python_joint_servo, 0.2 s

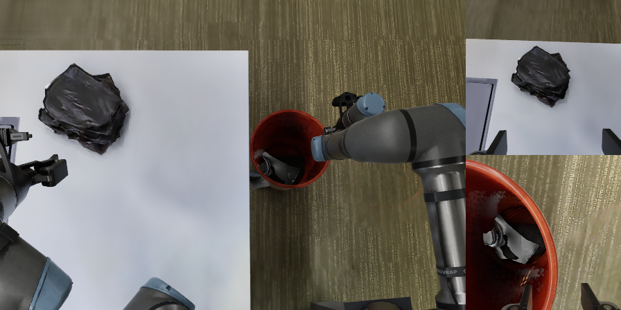R joints -86 -171 -86 -13 99 -2, 613 -358 -409, -1 16 -99, 9 -98 -16, 49. L joints -44 -53 -109 -85 69 42, 378 366 435, 51 1 -86, -2 -100 -2, 88. Camera 150 40 1248, 25 -2 -97, -8 -100 0
right.servo_j([-1.509, -2.983, -1.501, -0.235, 1.728, -0.036])
right.gripper.move(0.049)
left.servo_j([-0.771, -0.927, -1.901, -1.484, 1.213, 0.739])
left.gripper.move(0.088)

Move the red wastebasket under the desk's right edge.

right.servo_j([-1.509, -2.998, -1.490, -0.232, 1.730, -0.036])
right.gripper.move(0.048)
